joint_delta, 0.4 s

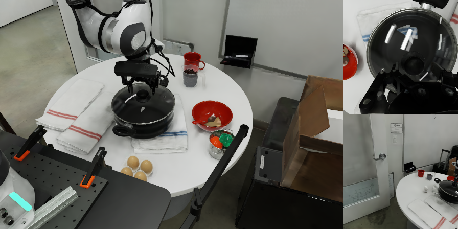R joints -8 40 1 -121 -3 162 -18, 552 -65 149, -1 0 -100, -23 97 1, 70. Camera -128 -437 753, 69 25 -68, 35 -94 1

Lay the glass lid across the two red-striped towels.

R503504496501497509501501
